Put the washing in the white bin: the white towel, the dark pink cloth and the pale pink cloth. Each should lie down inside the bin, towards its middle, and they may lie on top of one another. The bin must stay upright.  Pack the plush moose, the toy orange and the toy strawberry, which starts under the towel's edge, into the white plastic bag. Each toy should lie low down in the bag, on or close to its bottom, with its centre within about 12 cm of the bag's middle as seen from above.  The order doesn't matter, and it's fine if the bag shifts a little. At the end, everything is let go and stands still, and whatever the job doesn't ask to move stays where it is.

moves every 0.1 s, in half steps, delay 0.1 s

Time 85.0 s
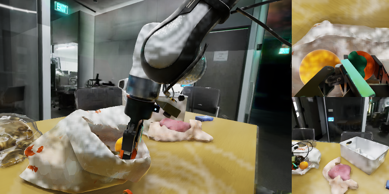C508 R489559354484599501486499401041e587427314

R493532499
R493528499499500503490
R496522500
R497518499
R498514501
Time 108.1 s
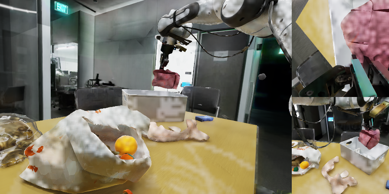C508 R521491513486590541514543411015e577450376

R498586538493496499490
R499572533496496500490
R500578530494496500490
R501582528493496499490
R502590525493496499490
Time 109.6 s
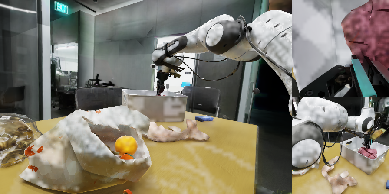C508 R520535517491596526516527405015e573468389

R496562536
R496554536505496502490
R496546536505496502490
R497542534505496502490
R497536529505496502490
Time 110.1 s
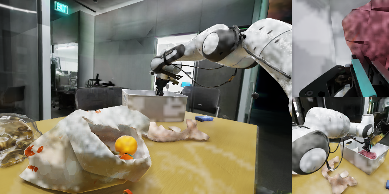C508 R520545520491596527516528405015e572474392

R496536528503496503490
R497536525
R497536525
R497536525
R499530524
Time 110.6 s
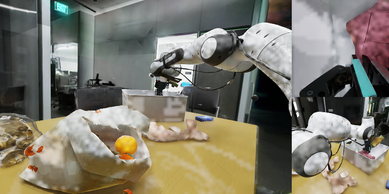C508 R519549522490596527516528406014e571477393

R500524522
R501520519
R501520517
R502518514
R502518514e495516504
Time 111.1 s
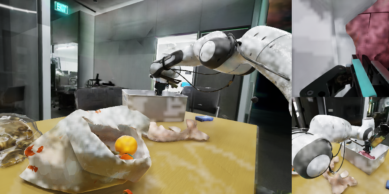C508 R519550523490596528517529406014e571480394

R502514510
R500510506
R498506501
R497506499
R497504497
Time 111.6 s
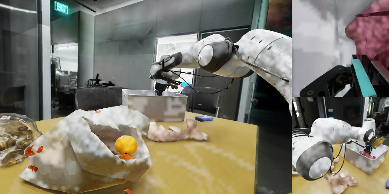C508 R519552525489595528518530406014e570482395

R497504497
R498504496
R498504496
R498504496
R498504496
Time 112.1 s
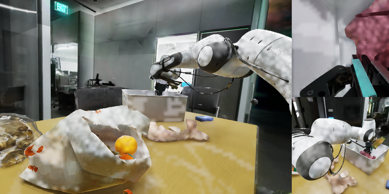C508 R519552525489595528518530406013e570483395

R498504496
R498504496500500500540
R498504496500500500540
R498504496500500500540
R499506492498500501540
R500508489497500499534
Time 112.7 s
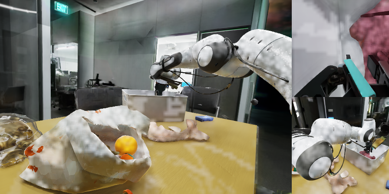C508 R519551526489595530518531407034e570483395

R501510487497500499525
R501508487497500499515
R502506488497500499505
R502502490
R502502490
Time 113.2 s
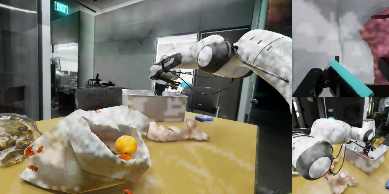C508 R519552526489595530518531407068e570483395

R502502490
R502502490
R502502490
R502502490
R502502490
R505456485
R507410480
R509364475
R512330471498498501500
R513356473
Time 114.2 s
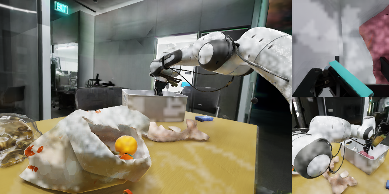C508 R518545525488595530518532407068e570480394

R516356465
R516358456
R522370422487498495500
R525378388479498491500
R524410371476498490500
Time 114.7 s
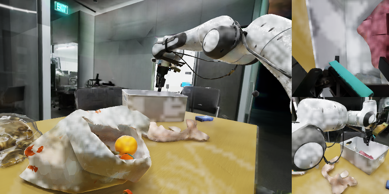C508 R520522520489595529519530407068e572469389

R525438366479498491500
R526462366482500492500
R526476392484500494500
R527480389487502495500
R527478387490502496500
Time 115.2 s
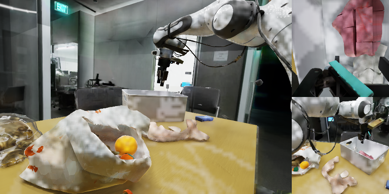C508 R521515503492598518522520405068e574455380

R527476376492502497500
R522472398
R522472396497504499500
R520474392499504498500
R521476385499504498500
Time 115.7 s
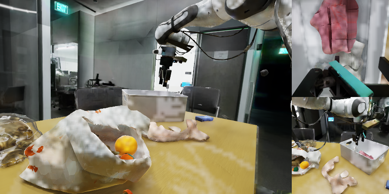C508 R524515488494599512524513404068e577445370

R517476406
R518478404499504498500
R521482398
R519486390499504498500
R517484411
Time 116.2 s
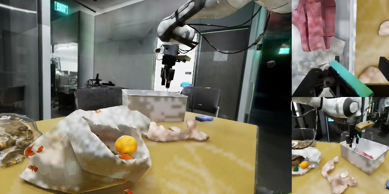C508 R526515472495600508525509404068e581437359

R518488408501504497500
R519492405
R522498398501504497500
R519494416
R520496414502504499500
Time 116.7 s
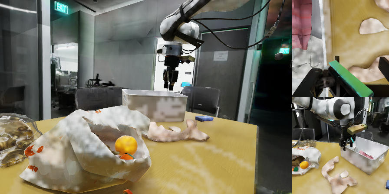C508 R529518457497600505525505403068e584432348

R520500412502504499500
R522506402
R517500421504502498500
R518500419504502498500
R518502414504502498500
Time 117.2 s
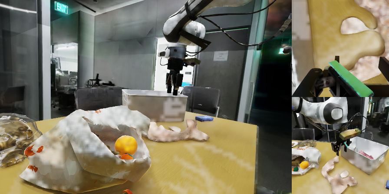C508 R532523444498600502526502403068e587429339

R522506406502502499500
R518500423
R518502423504504498500
R518506419
R517512417504502498500
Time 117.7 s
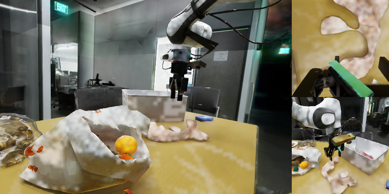C508 R535528430499600498526498403068e591427330

R516508428
R514510444506502500500
R509512459508504499500
R507514469508504499500
R503512475508504499500
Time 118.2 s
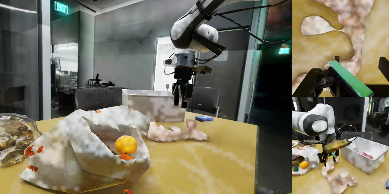C508 R537534420500600496527497404068e593426324

R500508480508504499500
R500502485509504501500
R499496487509502501500
R499494487509502501500
R499494487507502501500
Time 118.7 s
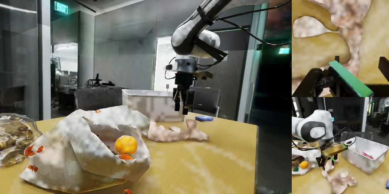C508 R538539417500600497526497404068e593426323

R497492488507502501500
R499488492506502500500
R498482494508502499500
R497480497508502499500
R495478498509502501500
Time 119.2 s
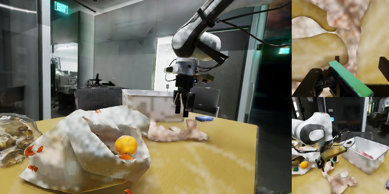C508 R539541415500600496526496404068e593426322

R496478500509502501500
R497478499508502499500
R498480496506502500500
R501486497
R504492500
R505498502
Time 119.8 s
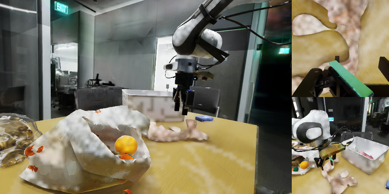C508 R537539415499600499525500403068e594426320

R506502504
R504504505
R504504505
R504504505
R502502506
R502502504
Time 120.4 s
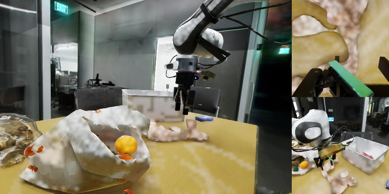C508 R538538415499600500525500403068e594426319

R499502503
hold
hold
hold
R497498503
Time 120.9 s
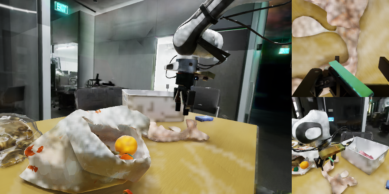C508 R538539415500600500525500403068e594426319

R497498503
R497498503
hold
hold
hold
hold
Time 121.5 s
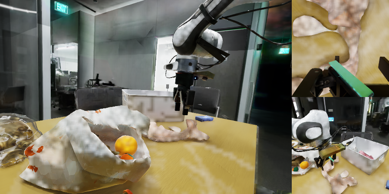C508 R538539415500600500525500403068e594426320

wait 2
R503530501
R503560501
R502570504
R503586501
R502586499
R503580497
R503558497
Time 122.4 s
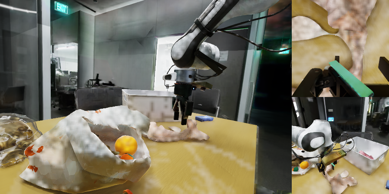C508 R538551416500600499526499403068e591427327

R503548497
R503540497
R503536497
R505534496
R505530496
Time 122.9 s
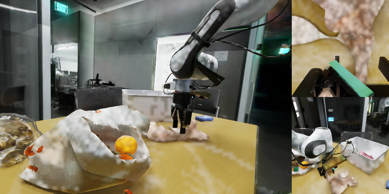C508 R538559416500600499526499403068e589427332

R505528496
R505526496
R505524496
R505524496
R505518496
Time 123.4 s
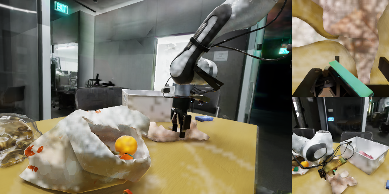C508 R538564416500600499526499403068e587428335

R505512496
R505506496
R505504496
R505502496
R505502496
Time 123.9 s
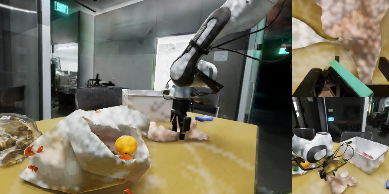C508 R538566416500600499525499403068e587428337

R505498496
R503496497
R501496497
R501494497
R502496499
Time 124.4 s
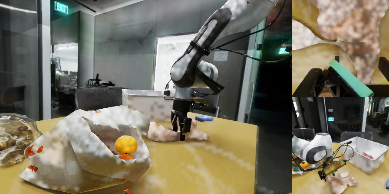C508 R538566416500600499525499403068e587428337

R502496499
hold
hold
hold
hold
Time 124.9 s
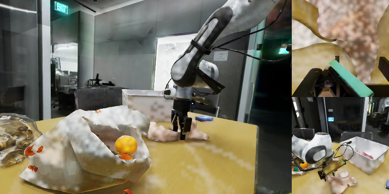C508 R538566415499600500525500403068e587428336

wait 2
R500500500500500500460
R500500500500500500460
R500500500500500500460
R499502498500500500460
R500506496497500499460
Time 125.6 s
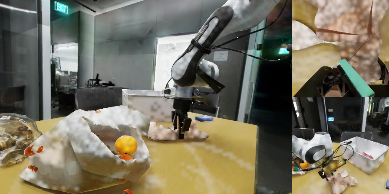C508 R538565416499600501525501403047e587428335

R500508496497500499460
R501506497497500499460
R501506497
R499506498
R499506498
R499506498
R499506498
R499504498
R499504498
R499504498
R499504498
R499504498
R499504498
R499504498
R496456502
R493406505
R489358509
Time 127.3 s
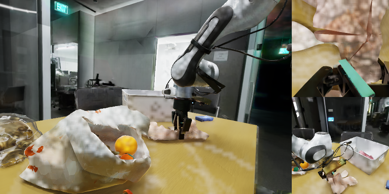C508 R538564415500600499525499403046e588428334

R484322513
R486354508504500505460
R484354504504500505461
R483354501502500506463
R479338502500500506463
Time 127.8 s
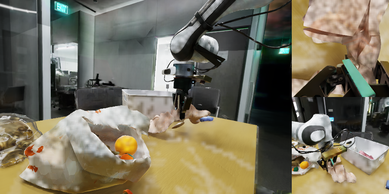C508 R538541418503600500525499403037e592426324

R474320506501500508463
R476360504501500508490
R474358506499500509490
R474356506499500509490
R470338521499498509490
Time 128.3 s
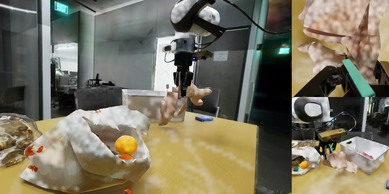C508 R537519419504600500525500403037e595426317

R468324533499496509490
R473364529499496509490
R469372545499490509490
R468376563497484508490
R466364584496480506490
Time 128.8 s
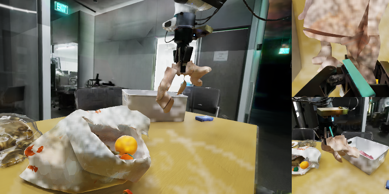C508 R535493423502600501525501403037e594426320

R464354602496478506490
R470390584498482505490
R469394593500480504490
R468392600499478503490
R465398608504480505490
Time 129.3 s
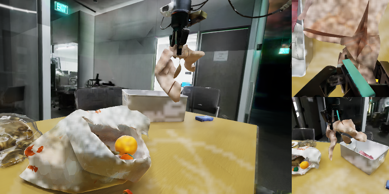C508 R531474436501600500532499405037e588428335

R463410613509482507490
R462428611512484508490
R469446587511488506490
R468456585516490508490
R465464588522490512490
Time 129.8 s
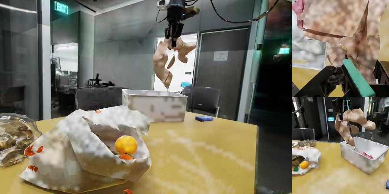C508 R526463453499600504537505407037e581434352

R462466596528490514490
R467468583525490513490
R469474587527492513490
R467476592530492514490
R464478602532492515490
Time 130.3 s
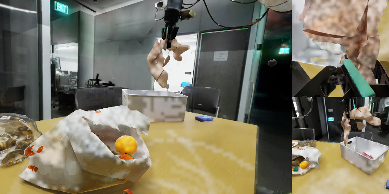C508 R522462466494599514537516408037e579437358

R470478584529492512490
R471482586529492512490
R468482589531492513490
R466484596534492514490
R472486579529492512490
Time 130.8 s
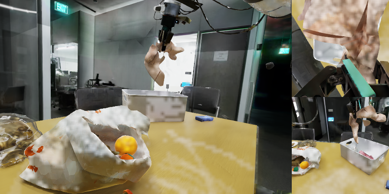C508 R517462484486594531535534413037e578439362

R478504572523492508490
R479520569519492505490
R479532574518492506490
R482524560515492505490
R488538544506494500490
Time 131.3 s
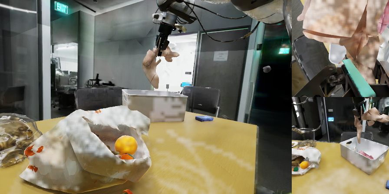C508 R513468497481590540534544417037e577443367

R493548529498494496490
R495558524495494493464
R493542520496494495467
R496546517493492494467
R498550512491492493467
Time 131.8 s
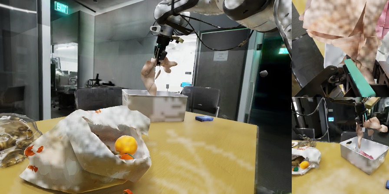C508 R513481501483592536535539415033e575446371

R501558508488492492490e478530524
R499544507493494494490e480524519
R494548507491494495490
R486552502488492496490
R487562501486492497490
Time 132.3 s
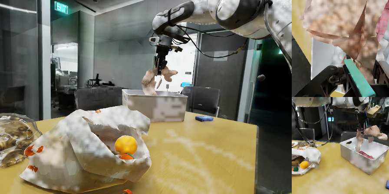C508 R516497502490596527536529412033e573452376

R484546504488492498490
R482550503491492499490
R477554501491492499490
R475562497489492500490
R475548497492492501490
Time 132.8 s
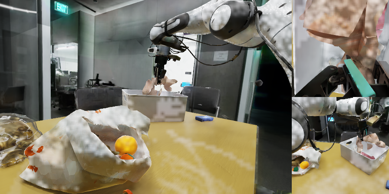C508 R516513502494598519537520409033e571458381

R469552493494492500490
R462558488494492500490
R457564485494492502490
R460554486496494502490
R466552490499496503490
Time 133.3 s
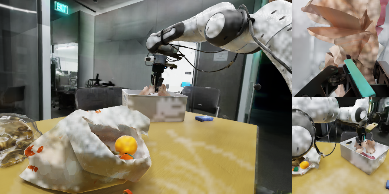C508 R513526500496599513539513409033e569462384

R472546494
R477538497502498506490
R481528495502498506490
R482522492
R481518491
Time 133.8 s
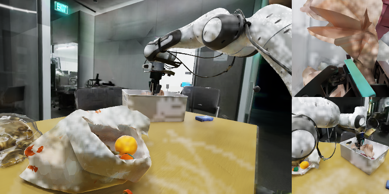C508 R511536500496599512540512409033e568465385

R481516491
R481516491
R479516491
R479516491
R479514491
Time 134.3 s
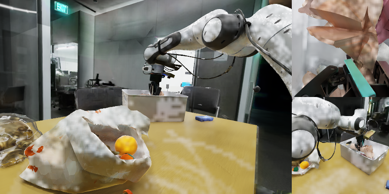C508 R511539500496599512540512409033e568465385

R479510491
R479506491
R479504491
R479504491
R481502491
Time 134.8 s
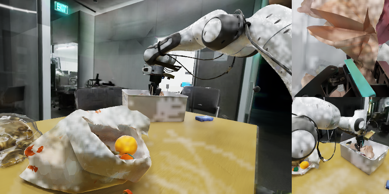C508 R511540500496599512540513409033e567465385

R485500491
R492498490
R497498493
R500496494
R502496495
